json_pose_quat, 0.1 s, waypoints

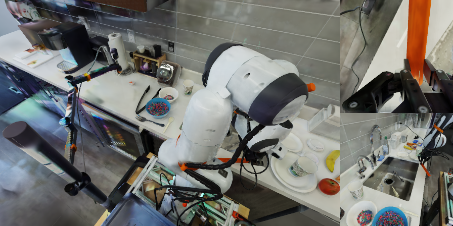R 313 -231 232, 0 -1 -100, 87 50 -1, 26. Camera -223 -43 1052, 55 34 -76, 52 -86 0
{"arm": {"position": [0.313, -0.231, 0.232], "rotation": [0.001, 0.500, 0.866, -0.006], "gripper": 0.026}}

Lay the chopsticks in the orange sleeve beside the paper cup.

{"arm": {"position": [0.312, -0.228, 0.237], "rotation": [0.000, 0.504, 0.864, -0.001], "gripper": 0.000}}
